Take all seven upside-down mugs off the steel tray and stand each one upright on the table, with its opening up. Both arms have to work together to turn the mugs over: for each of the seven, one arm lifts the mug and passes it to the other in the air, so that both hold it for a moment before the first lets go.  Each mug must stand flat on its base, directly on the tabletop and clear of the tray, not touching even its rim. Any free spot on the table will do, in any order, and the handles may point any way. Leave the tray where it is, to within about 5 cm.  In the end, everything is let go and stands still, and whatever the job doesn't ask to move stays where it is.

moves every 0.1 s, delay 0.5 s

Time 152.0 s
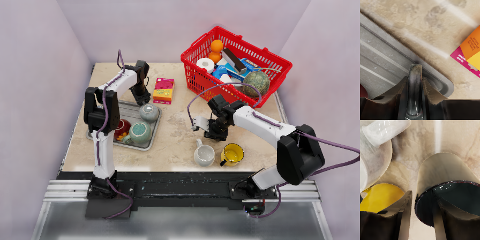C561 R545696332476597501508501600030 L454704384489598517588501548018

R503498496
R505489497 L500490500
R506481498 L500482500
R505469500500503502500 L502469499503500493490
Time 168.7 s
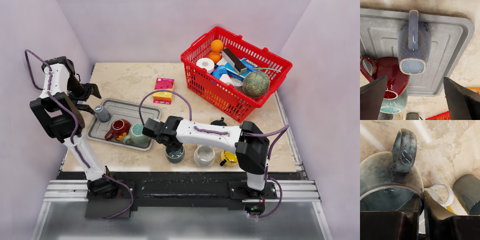C561 R502689322502594535553469579007 L399685369502600499513500599083

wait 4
L500498500
L500498500
L500498500
L500497500
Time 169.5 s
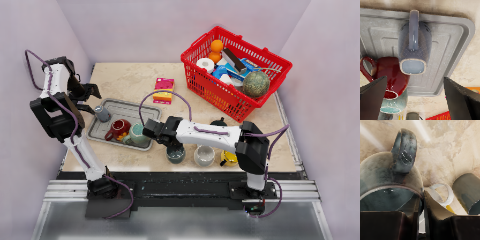C561 R502689322502594535552469579007 L399685369503600499513501599083

L500497501
L500497501
L500498501
hold
hold
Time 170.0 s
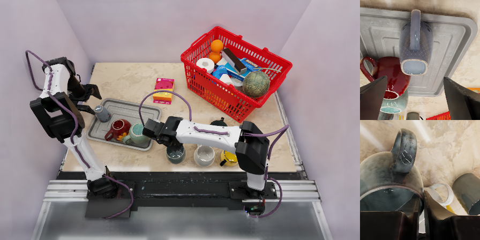C561 R502689322502594535552469579007 L400686369503600498513501599083

hold
R500506499499500502494 L501505500500501500500
R501512498498500504494 L501510500500502500500
R502517497498500505494 L501517499500503501500
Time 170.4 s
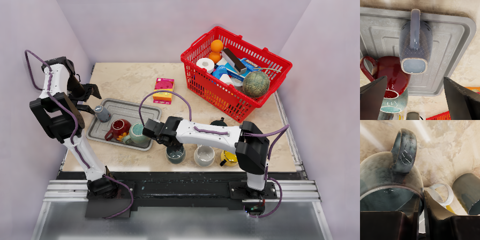C561 R502689322502594535552469579007 L400685369503600499513501599083

R502517496498500505494 L500521500500503501500
R498511498498500506494 L500522502501504501500
R495509500499500506494 L499522504502504502500
R496509500498501505494 L499521505502503502500
R496508499498501504494 L499520504502503502500
R496508499498501504494 L498516505502502502500
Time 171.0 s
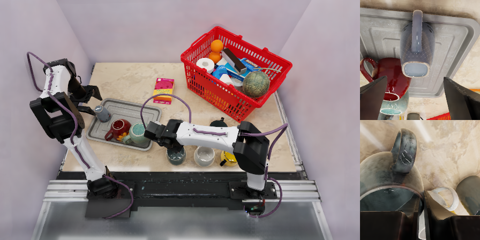C561 R503694321502594534552469580007 L400688368503600498513502599083

R496508499498501503494 L499512505502502502500
R497508499498501503494 L499510504
R497508499498501503494 L499511503
R497508498498501503494 L500512502
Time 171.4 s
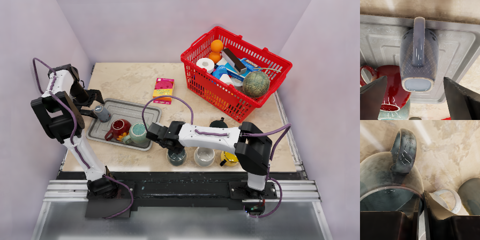C561 R503695321500594535552470580007 L400694367503600498514502599083

R497508498498501502494 L500513502
R498508498498501502494 L500512502
R498507498 L500511501
R499507498 L500508501
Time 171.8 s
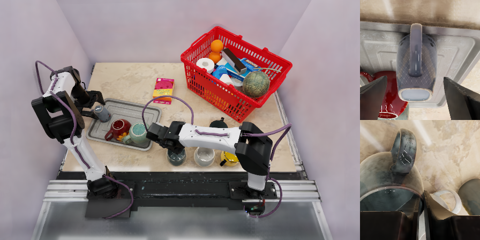C561 R503695321499594535552470580007 L400697368503600499515500599083

R499507498 L500507501
R500507498 L500506500
R500507498 L500506500
R499507498 L501506500
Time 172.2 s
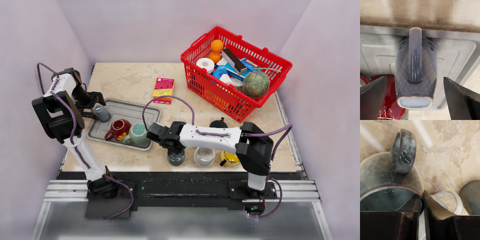C561 R503695321497594535553471580007 L400699368502600500515500599083

R500507498 L501506499
R500507498 L501506499
R500507498 L500506498
R499506498 L500505499
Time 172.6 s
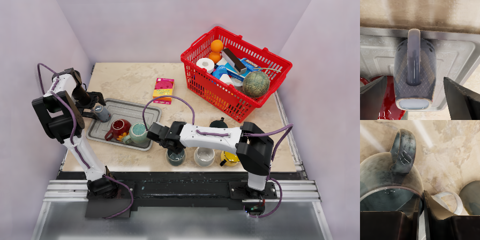C561 R503695321497594535553472580007 L400700369502600501515499599083

R500506498 L500504499
R500506498 L500504499
R500507498 L500504499
R500506498 L500503499
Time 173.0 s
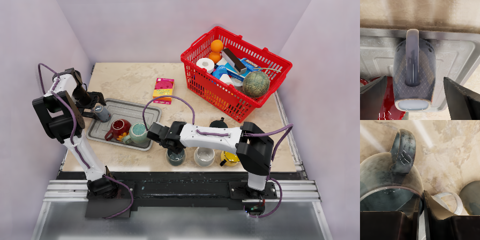C561 R503695321497594535553472580007 L400700369501600501516499599083

R500506498
R500506498
R500506497
R500506498
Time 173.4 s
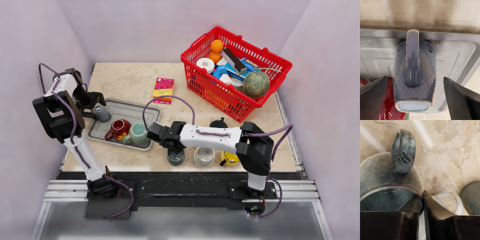C561 R503695321497594535553472580007 L400700369501600500516499599083

R500506498498501500524 L500499500500500500460
R500506498498501500524 L500499500500500500460
R500506497498501499521 L500499500500500500460
R503504498498501498500 L500499500499500500460
R505503498499501497500 L500499500499500500460
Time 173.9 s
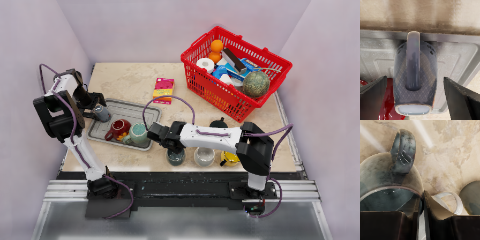C561 R503695321497594535553472580007 L400701368501600500516500599083

R505502499499500497500 L500499500500500500460
R505500499
R505500500
R504500500
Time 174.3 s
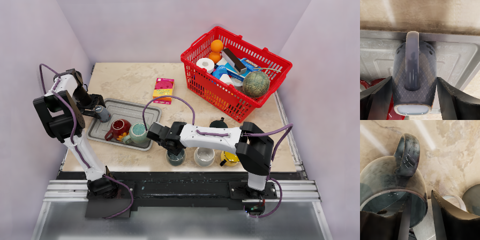C561 R501696321494594534554474580029 L400701368501600500516500599062

R503491497 L500491501
R502482494 L499482501
R501471491500499504500 L503469501507503497490
R497460491500498510500 L506458502514505494490
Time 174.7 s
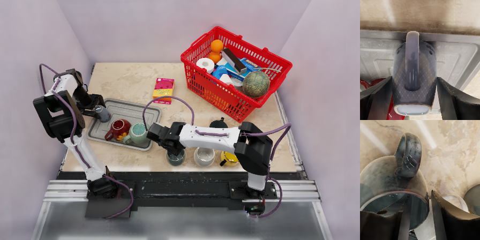C561 R501697320495594534554474580029 L400701368501600500516500599062

R495459492500496518500 L513455500520508491490
R493461493500494524500 L517448499526510489490
R495471495500493526500 L521448499529511487490
R493480498501491527500 L522451503532512487490
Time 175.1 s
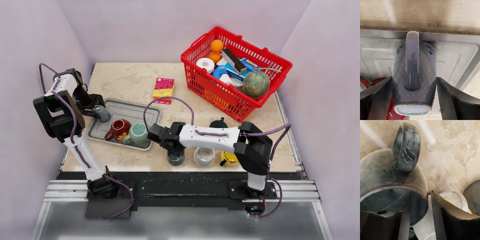C561 R504696319499595532553473580029 L400700368501600499517501599062

R489482502502491527500 L527456504532514486490
R485481503504490529500 L532458505532515486490
R482476505506490530500 L535456505532516485490
R482474505507490531500 L537454505533516485490
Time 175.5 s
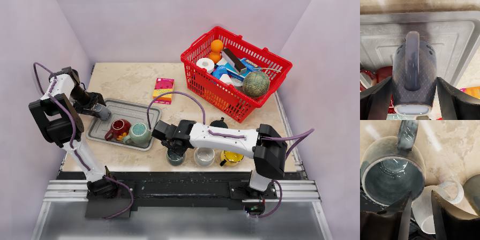C561 R505688316487594531555481581029 L403693366508599508524490597062

R483473507508490531500 L539453502533516485490
R483472507509490531500 L541453500533517485490
R484470507510490531500 L544453498533518484490
R484468507511491531500 L547452497533519484490
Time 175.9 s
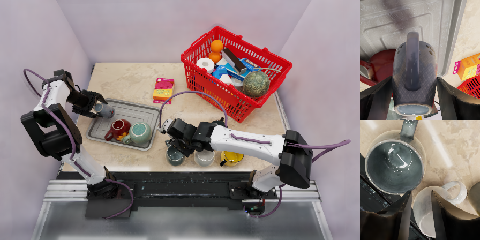C561 R508686315468590528554493584029 L411685364521594526531468589062

R483470506510492525500 L535459500528515487490
R483469507511492524500 L538459498527516487490
R484468507511492525500 L542458496528517487490
R488473506510493521500 L538463495524515488490
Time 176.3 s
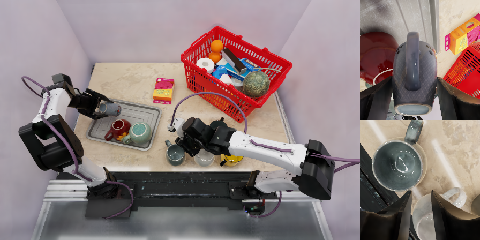C561 R509683316447580529551502586029 L420678361536584541537447577062

R490469506511494523500 L541460491525517487490
R488464506512493525500 L542457490527518487490
R490467506511494522500 L537462490525516488490
R491464506511494523500 L541460486525517487490
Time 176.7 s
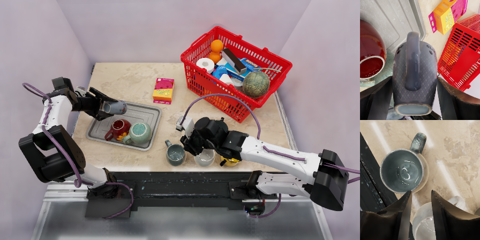C561 R508680317432567531547507588029 L429672359548573550538432563062

R491461505512493524500 L542457485526518486490
R492465504511494522500 L538460486523517487490
R494462503511494523500 L541459483523518486490
R494458503510493525500 L542458481524519485490
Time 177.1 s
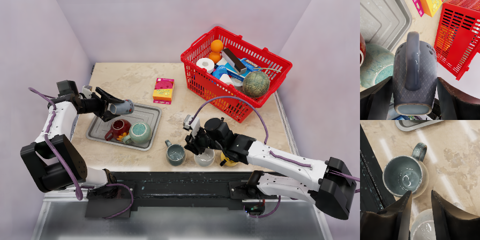C561 R509677318423555532544511589029 L439668356559562552539422549062

R495460503509494523500 L537462481522518486490
R496457502509493524500 L539460478522520485490
R496454500510492525500 L539458477523521485490
R497458499509493522500 L535463478521519487490
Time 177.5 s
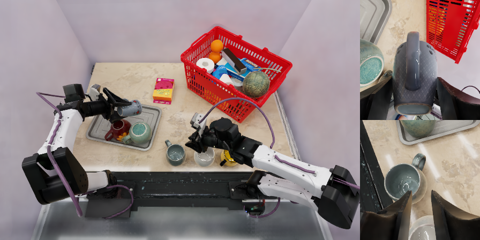C561 R510673319415542533541512590029 L449663352569551552539414533062

R499454499509492523500 L537462474522521486490
R500449499509490525500 L538461473523522486490
R501455498509491521500 L531465476520519488490
R502455497508489521500 L533464473521522488490
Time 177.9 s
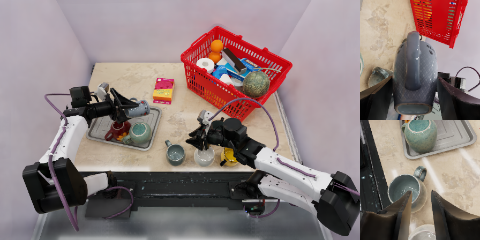C561 R511668321409526532537516591029 L459658348578539548535408518062

R502454494507487520500 L532463473523522488490
R502462494507489516500 L526469475520519490490
R503461493507488515500 L525471475520521490490
R503463490507486513500 L521474478519519491490
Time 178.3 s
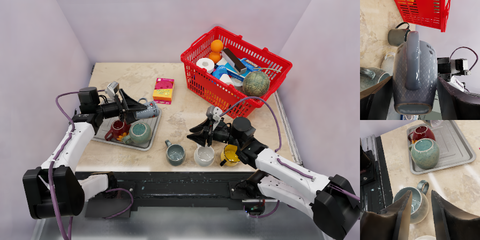C561 R512660323405509530532521593029 L469654344588526540528404503062

R504463492507487512500 L521477479519519491490
R503466494507488510500 L520482480516517493490
R501466492508489508500 L516484483514514494490
R500466493510490507500 L513485485512512495490
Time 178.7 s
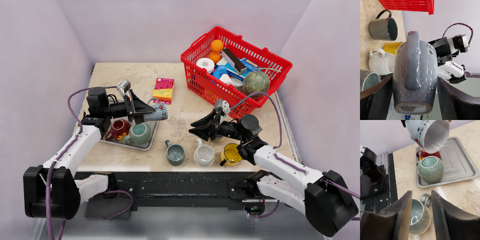C561 R513653325403495524522525594029 L479649339594515529519403488062

R500469494510492506500 L511486487511510496490
R500474496509494505500 L509487488511509496490
R500477497508495504500 L508486489511508496490
R501477498508495504500 L508485490511507496490
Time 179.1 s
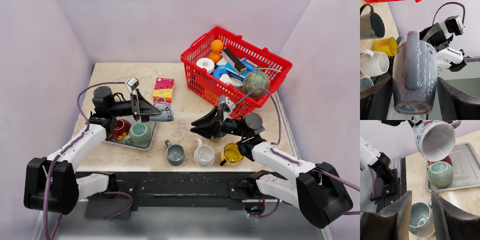C561 R514650325402489515511530595029 L486646336598507518511403477062

R501478498508495504500 L507485490510507496490
R501480498508497503500 L505486491510506497490
R500482497508498503500 L502486493509505497490
R500483498508499503500 L500486494509504497490
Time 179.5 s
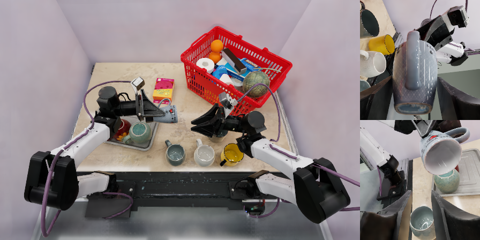C561 R514646324401486508504529596029 L490645334599505512508404473062

R500483498508499503500 L500486494509504497490
R500483498508499503500 L499486494509504497490
R501484498508499503500 L499486494509504497490
R501489498506499502500 L499487494508503497490
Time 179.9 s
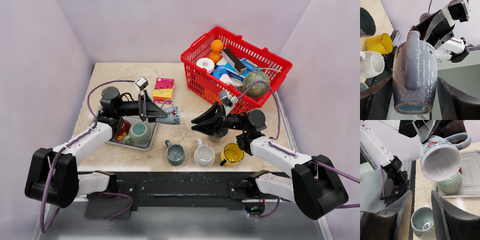C561 R514644324401485505501529596029 L492645333600504509506404472062

R501494498504500501500 L499488495507503498490
R501498500 L500491497505502499490
L500493498503501499490
R500502502 L500495499
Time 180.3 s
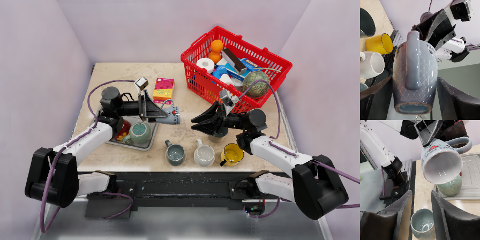C561 R514642324401484504500526597029 L492645333600504508506405470062

R500502502 L500497500
R499502501 L500498500
R499502501
R499502501
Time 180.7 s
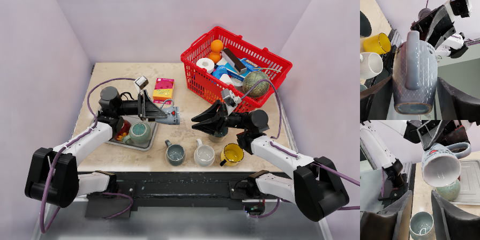C561 R515639323402482502498521598029 L492643332600502505503406466062

R500502501
R500502501
hold
hold
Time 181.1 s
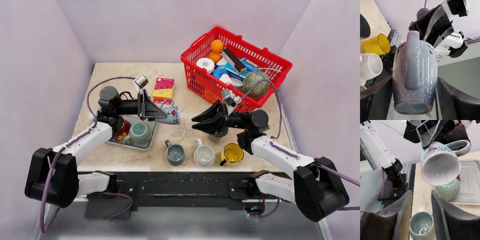C561 R515639323402482502499521598029 L492642332600501505502407464062

R494499501499499500517
R488497502500499500517
R479495502500498499512
R472495503
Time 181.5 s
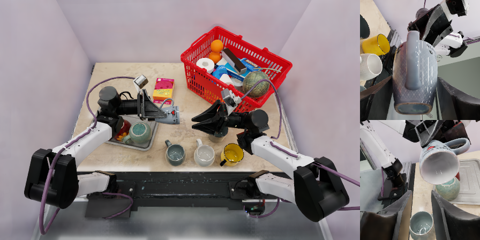C561 R515640323402482503499521598029 L492641331600501505502407464062

R471499504
R474503505
R478506506498502499500
R485504505
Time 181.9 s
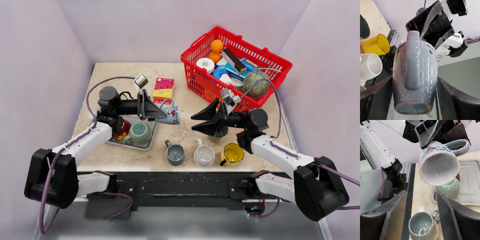C561 R513639323402482502498521598046 L492641331600501505502407464062

R487502505
R489500503
R488500502
R487500501
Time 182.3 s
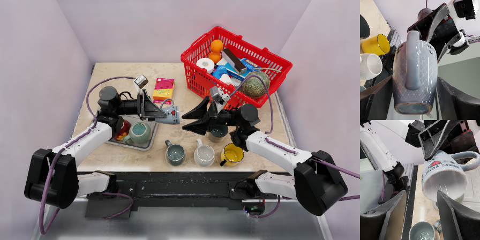C561 R505638323401483499495521598046 L492641331600501505502407464062

R488500501
R488500501
R490500502
R493500502
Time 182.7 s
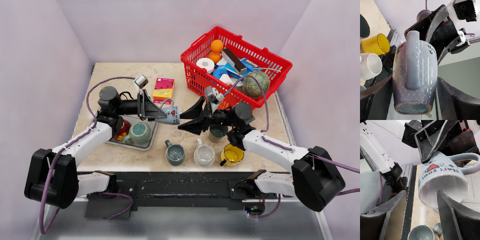C561 R502638324401484500496521598046 L492642331600501505502407464062

R495500501
R497500500
R497499500
R497499500
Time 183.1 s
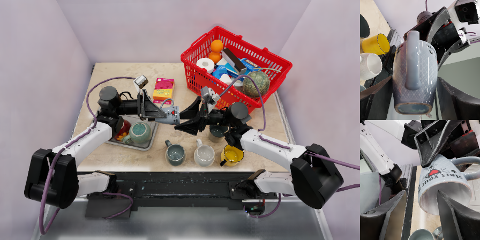C561 R499638323401484500497521598046 L492642331600501505502407464062

R497499500
R498499500
hold
hold
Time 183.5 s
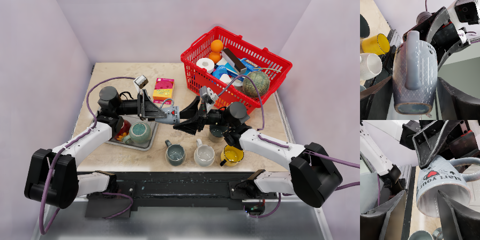C561 R498639324401484501497522598046 L492642331600501505502407464062

hold
hold
R500499499501500500460
R500499499501500500460
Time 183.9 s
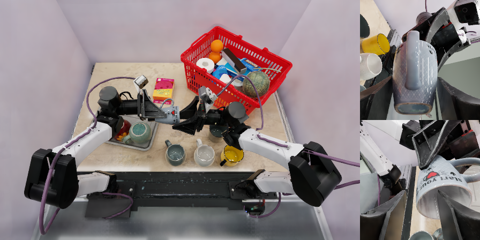C561 R497639324401484501497522598046 L492642331600501505502407464062

R500499499501500500467
R500499500500500500492
R500499501500500500493
R500499500500500500493
hold
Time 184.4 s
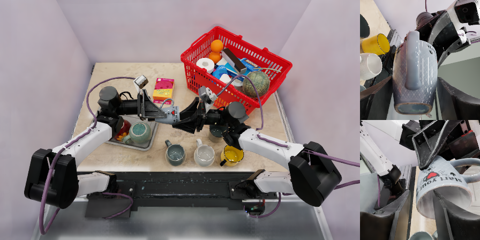C561 R497639324401484501497522598021 L492642332600501505503407464062

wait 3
L500500500500500500522
L500500500500500500522
L500500500500500500521
R501497500
R501495500
